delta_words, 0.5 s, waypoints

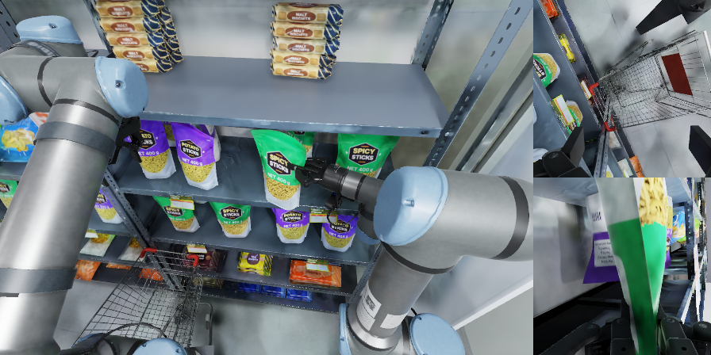R 64 583 604, -82 10 56, -56 -9 -82, 20. L -354 446 444, -2 100 -4, -50 -5 -86, 88. Camera 801, -2 73 69, 100 3 0

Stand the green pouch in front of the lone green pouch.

R right 56 down 8 away 38 tipaway 0 close 19 L right 0
